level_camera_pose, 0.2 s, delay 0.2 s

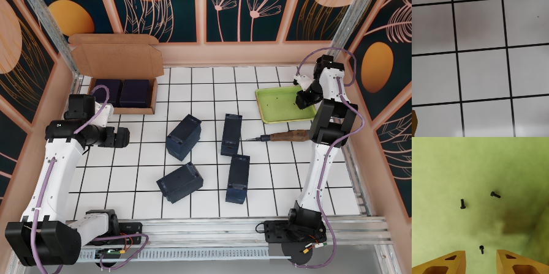R 405 907 671, -7 99 15, 90 0 44, 19. L -314 752 429, 3 89 45, 100 0 -7, 91. Camera 939, 0 87 49, 100 0 0
R601727418493599515590500544019 L422688357503589545600500493091

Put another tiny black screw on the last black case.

R601727417493599513589501546018 L422688357503589545600500493092
